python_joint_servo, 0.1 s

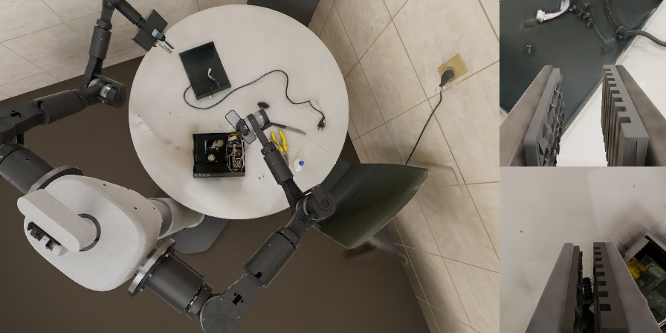R joints -18 82 5 -73 68 71 77, 536 -67 90, 18 22 -96, -20 -95 -26, 5. L joints -131 -89 78 -71 -41 111 80, 629 368 139, 5 -71 -71, -100 -7 -1, 15. Camera 298 -293 1338, 10 7 -99, 58 -81 0
right.servo_j([-0.319, 1.426, 0.091, -1.269, 1.183, 1.231, 1.350])
right.gripper.move(0.005)
left.servo_j([-2.285, -1.551, 1.356, -1.247, -0.715, 1.935, 1.398])
left.gripper.move(0.015)

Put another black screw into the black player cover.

right.servo_j([-0.367, 1.500, 0.181, -1.173, 1.100, 1.158, 1.166])
right.gripper.move(0.000)
